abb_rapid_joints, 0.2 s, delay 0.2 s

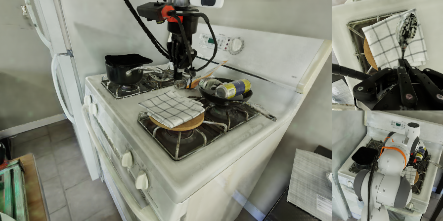R joints -3 -3 1 -118 -1 116 13, 539 -20 168, 0 0 -100, 27 96 0, 5. Camera 215 -348 332, 56 64 -53, 77 -63 5
MoveAbsJ [-2.8,-3.0,0.7,-118.4,-0.6,116.3,13.0], vmax, fine, tool0;
g_MoveTo 5.2;

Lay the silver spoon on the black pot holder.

MoveAbsJ [-1.7,-3.3,1.1,-117.4,-0.6,114.9,14.7], vmax, fine, tool0;
g_MoveTo 0.2;
